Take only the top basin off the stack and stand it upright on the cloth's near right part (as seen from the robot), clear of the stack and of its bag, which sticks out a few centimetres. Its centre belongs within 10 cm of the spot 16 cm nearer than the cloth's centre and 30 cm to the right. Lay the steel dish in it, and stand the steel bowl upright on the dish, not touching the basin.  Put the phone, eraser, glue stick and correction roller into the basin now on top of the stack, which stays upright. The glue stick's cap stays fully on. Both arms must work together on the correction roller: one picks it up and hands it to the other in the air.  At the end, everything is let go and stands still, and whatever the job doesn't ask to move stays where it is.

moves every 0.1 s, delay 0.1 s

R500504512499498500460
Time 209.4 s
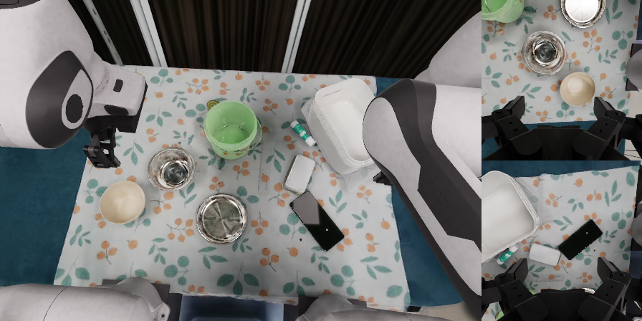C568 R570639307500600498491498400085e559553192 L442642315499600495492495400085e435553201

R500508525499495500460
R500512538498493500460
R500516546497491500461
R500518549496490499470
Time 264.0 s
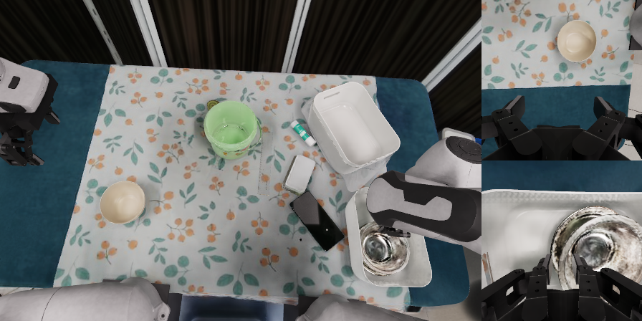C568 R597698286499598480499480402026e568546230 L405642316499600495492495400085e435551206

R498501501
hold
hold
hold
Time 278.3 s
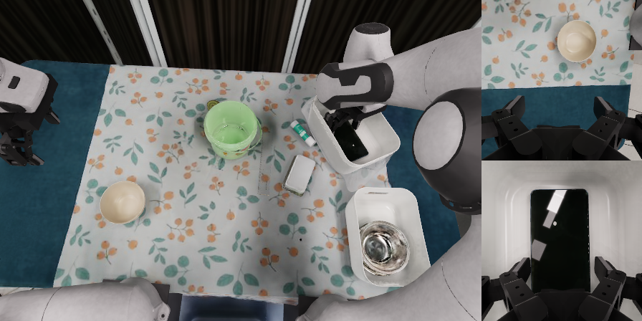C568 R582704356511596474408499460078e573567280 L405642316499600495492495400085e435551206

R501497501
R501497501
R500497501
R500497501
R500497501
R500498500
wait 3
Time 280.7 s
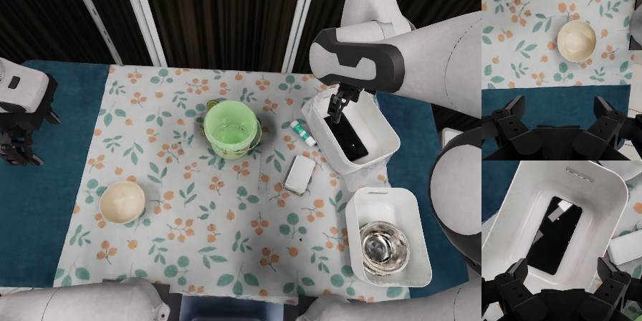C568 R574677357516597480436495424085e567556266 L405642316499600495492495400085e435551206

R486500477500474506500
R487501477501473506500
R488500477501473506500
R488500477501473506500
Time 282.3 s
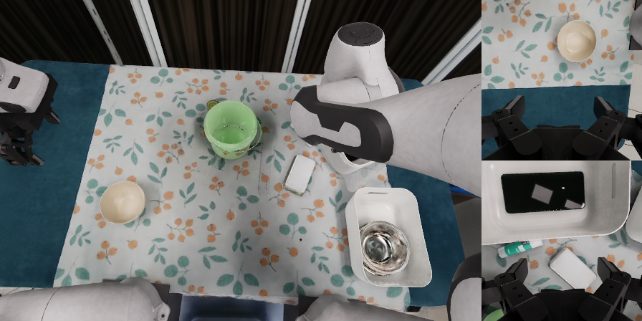C568 R559677338512599495538490408085e560547244 L405642316499600495492495400085e435551206

R485499479501474506500
R485499479501474506500
R486500479501474506500
R486500479501474506500
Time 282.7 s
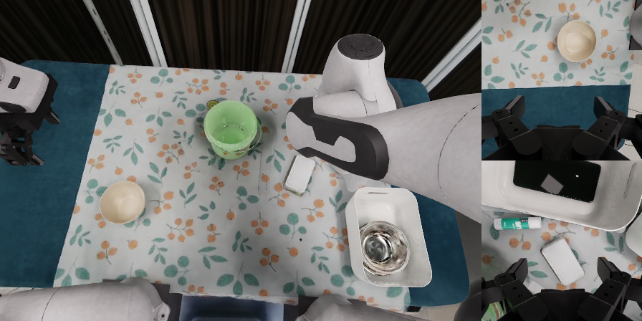C568 R555677333508600497562492422085e558546239 L405642316499600495492495400085e435551206

R487503479501474506500
R487505480501474506500
R488513481501475506500
R489518482501477506500
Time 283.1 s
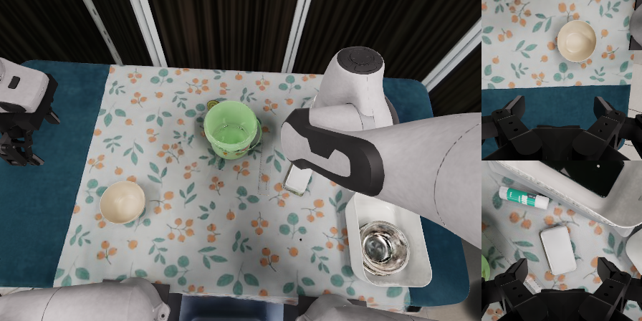C568 R551678328505600498580495441085e557546235 L405642316499600495492495400085e435551206

R492519485501482505500
R494519489501488504500
R496518494501493503500
R497517498501496503500
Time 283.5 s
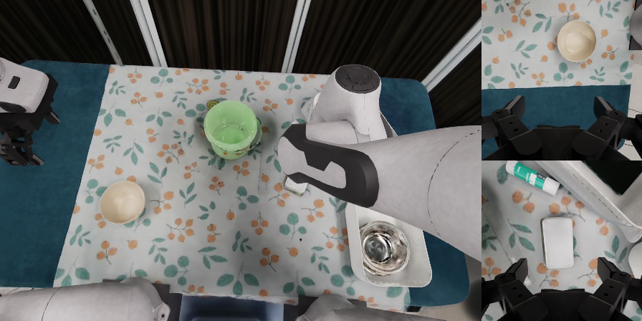C568 R549683324502600499590498456085e557546235 L405642316499600495492495400085e435551206

R497516499501498503500
R497515500
R497515500
R498515500
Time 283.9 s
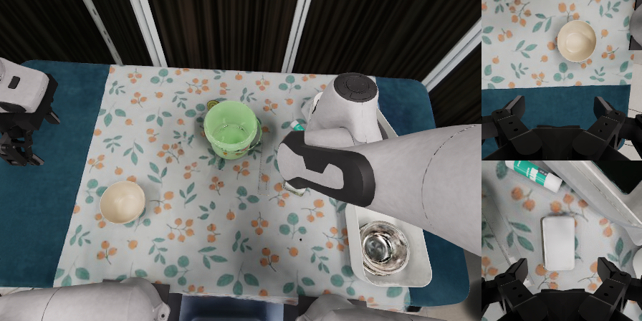C568 R549686324501600500591499458085e558546237 L405642316499600495492495400085e435551206

R498513500500499502500
R499511500
R499508500
R499505500
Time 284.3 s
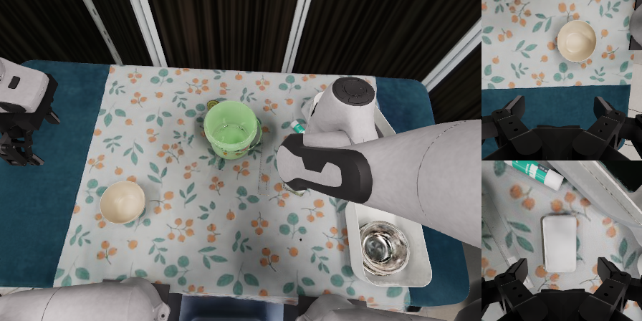C568 R548689323501600500591499458085e558547239 L405642316499600495492495400085e435551206

R500504500
R500504500
R499504500
R499503500
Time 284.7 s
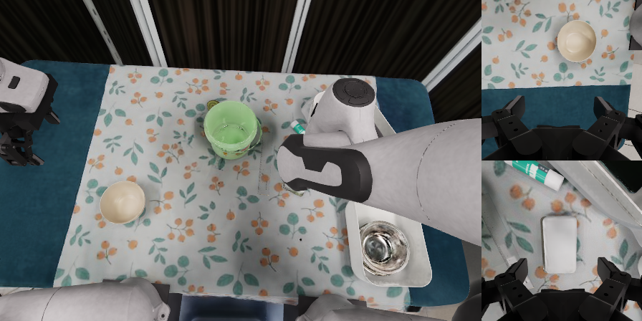C568 R549689324500600500591500458085e558547240 L405642316499600495492495400085e435551206

R498502500
hold
hold
hold
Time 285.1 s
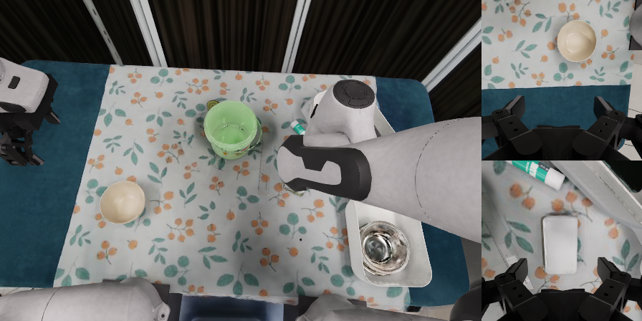C568 R548690324500600500591500459085e558547241 L405642316499600495492495400085e435551206

hold
hold
R500511501
R500523502
R500536502
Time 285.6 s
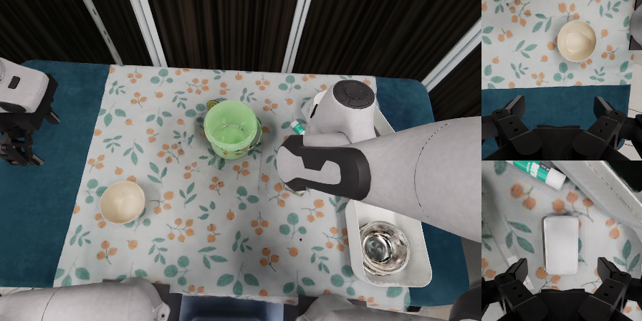C568 R548691324499600501591501458085e558547243 L405642316499600495492495400085e435551206

R501544502
R502542502
R501536503
R500526504
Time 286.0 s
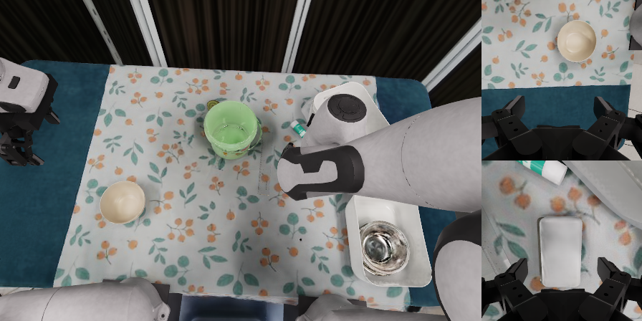C568 R548701323499600501591501459085e560550252 L405642316499600495492495400085e435551206

R499518506
R498512508
R497508508
R498506507
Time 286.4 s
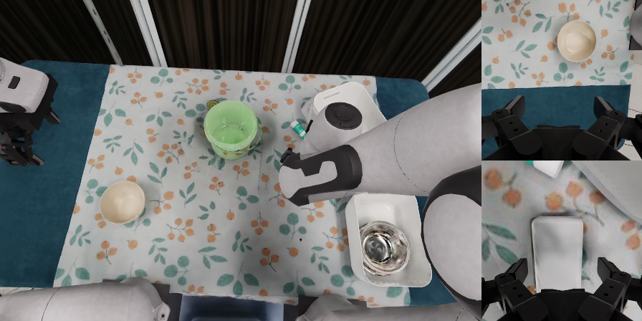C568 R549707323499600500591501459085e561552259 L405642316499600495492495400085e435551206

R498504506
R499503506
R499502506
R499502506
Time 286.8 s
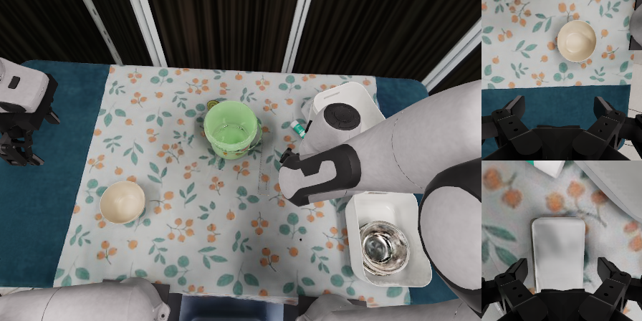C568 R549708323499600500591501459085e561553260 L405642316499600495492495400085e435551206

R498502505
R498502505
R498502504
R499501503500500499460
R500501502499500499460
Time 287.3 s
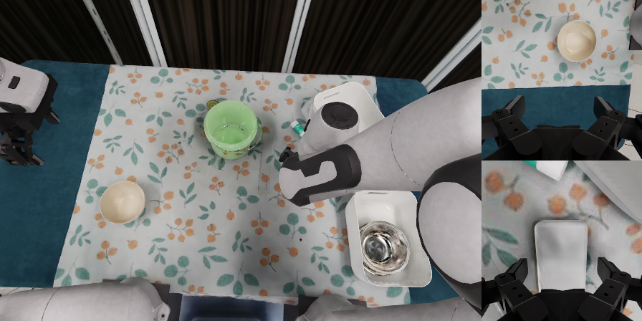C568 R548708324499600500591501459083e561553261 L405642316499600495492495400085e435551206

R501500500499500500460
R501500499499500500460
R501499499499500500460
R501499498499500500460
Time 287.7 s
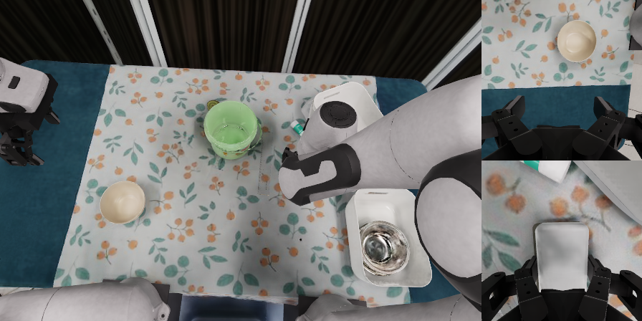C568 R548709325500600500591500459056e561554262 L405642316499600495492495400085e435551206

R501490498499500500460
R501481498499500500460
R501463498
R500447499
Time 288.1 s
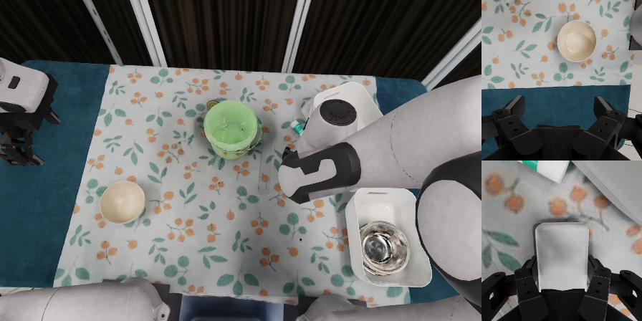C568 R548708325500600499591500458056e561553260 L405642316499600495492495400085e435551206

R501429499
R501418497
R502417495502498500490
R502421494503498500490
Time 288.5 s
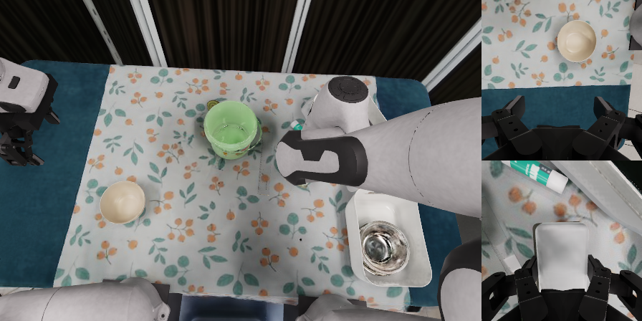C568 R548691326500600498590499457056e559548245 L405642316499600495492495400085e435551206

R501446492502498500490
R499469492
R497488492
R496498493
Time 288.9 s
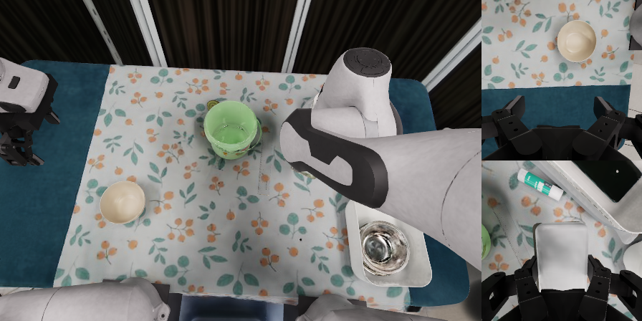C568 R549674326501600500590499457056e557546229 L405642316499600495492495400085e435551206

R496500493
R496500494
R497500494
R499500495
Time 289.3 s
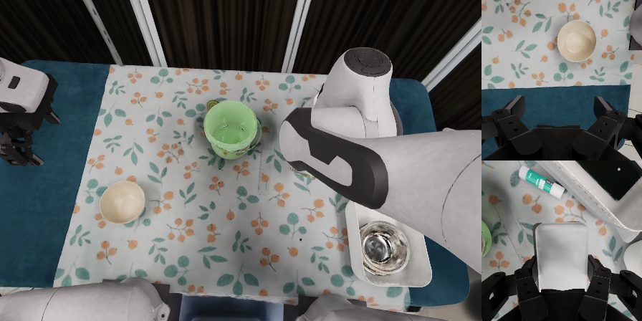C568 R548674326500600499591499458056e557546229 L405642316499600495492495400085e435551206

R500499497
R501498498
R501497500
R501498500
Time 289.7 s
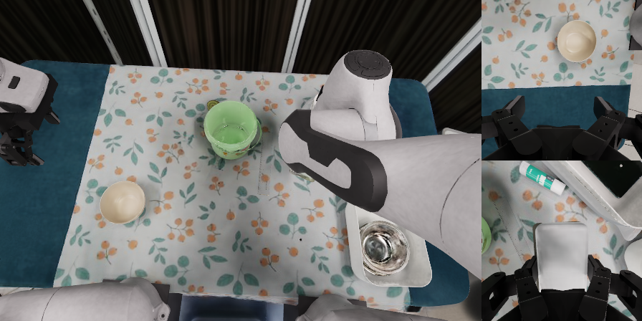C568 R548674325500600499591500459056e556546228 L405642316499600495492495400085e435551206

hold
hold
hold
hold
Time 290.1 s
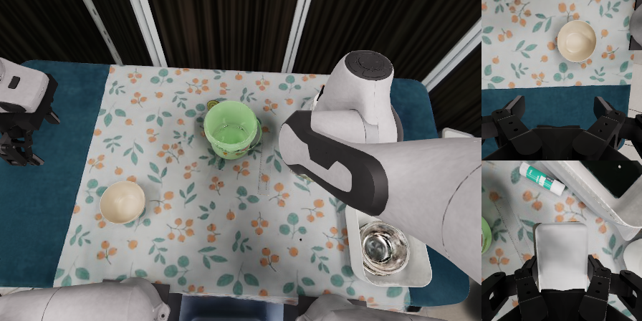C568 R548674324500600499591500459056e556546227 L405642316499600495492495400085e435551206

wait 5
R506501509500496500490
R512501516500491500490
R521500528500485500490
R528501538500480500490
R525502535500484500490
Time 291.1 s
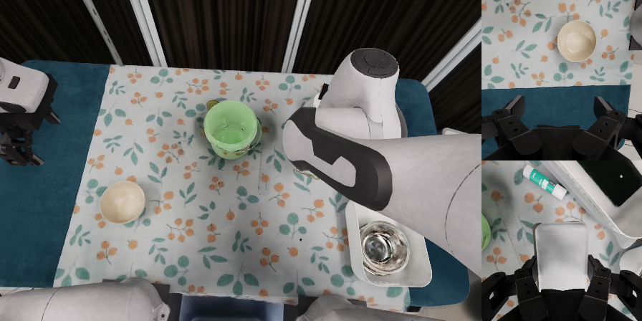C568 R551673327500600500595501468056e557546228 L405642316499600495492495400085e435551206

R527503538499482499490
R528504541499480499490
R523504535499483498490
R526504538498482498490
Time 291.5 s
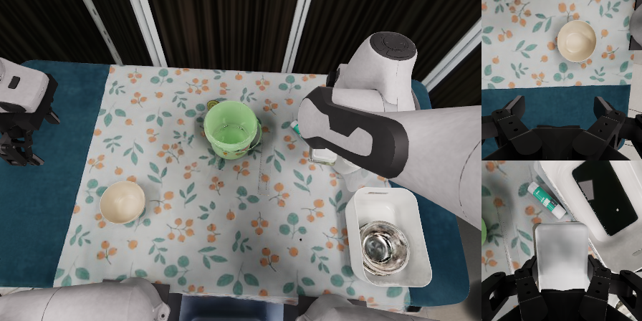C568 R558673336499600502599502485056e559546235 L405642316499600495492495400085e435551206

R528504540498480498490
R524504533498483498490
R528504535497482498490
R531504537497480498490
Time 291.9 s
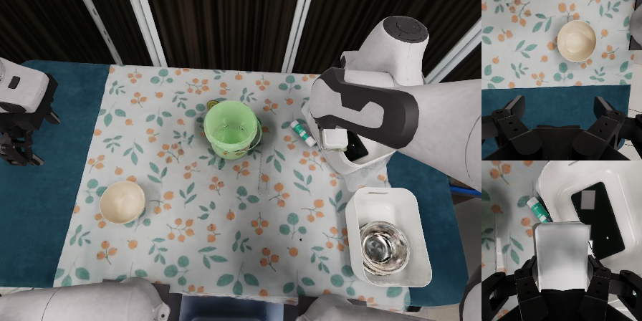C568 R564673345498600503600501503056e562547243 L405642316499600495492495400085e435551206

R526504531497483498490
R529506534497482498490
R531509536496480498490
R526509531496483498490
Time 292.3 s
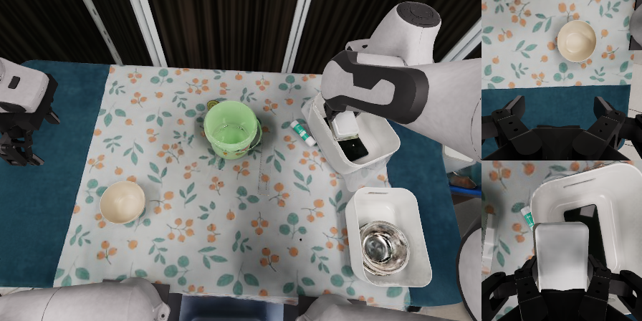C568 R571673353498600503598501521056e564549250 L405642316499600495492495400085e435551206

R524522527496486498490
R521535523497488497490
R519543520497489497490
R515548517498493497490
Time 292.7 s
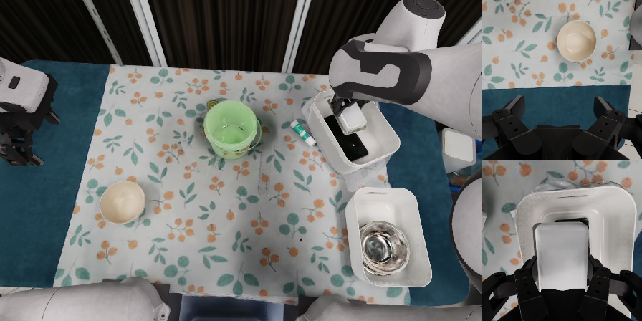C568 R576677359498600502594501535056e567552258 L405642316499600495492495400085e435551206

R512547514498496498490
R510542511498497498490
R509532509499498498490
R509527509499498497490
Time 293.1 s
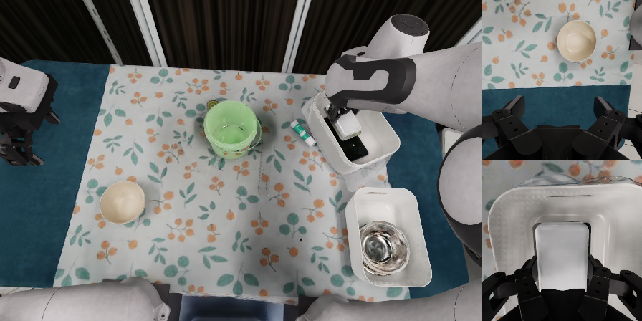C568 R577689360498600500592502538056e569556266 L405642316499600495492495400085e435551206

R509523508500499497490
R509520508499499497490
R509518507
R508517507
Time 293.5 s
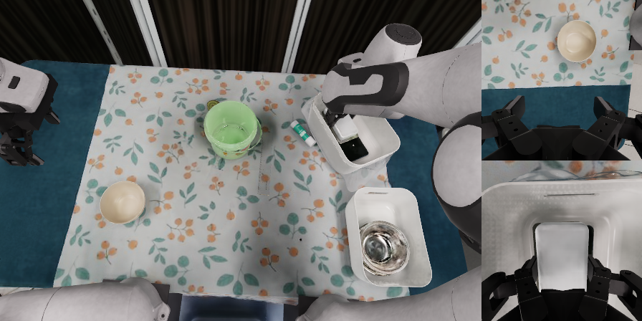C568 R577694361498600500592502539056e570559270 L405642316499600495492495400085e435551206

R508516507
R508515507
R508515507
R508514506
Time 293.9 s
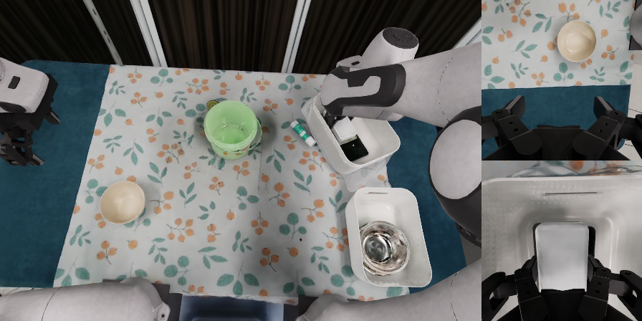C568 R577697361497600500592502539056e571560271 L405642316499600495492495400085e435551206

R508512506
R508511506
R508509506
R508508506
